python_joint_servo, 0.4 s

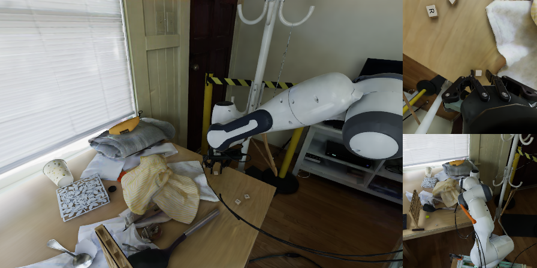R joints 36 54 -23 -82 25 131 32, 687 225 18, 0 0 -100, 44 90 1, 41. Camera 146 672 642, 72 -47 -52, -52 -85 5
arm.servo_j([0.630, 0.951, -0.409, -1.426, 0.434, 2.295, 0.556])
arm.gripper.move(0.041)

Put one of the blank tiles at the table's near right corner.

arm.servo_j([0.632, 0.964, -0.414, -1.417, 0.434, 2.291, 0.574])
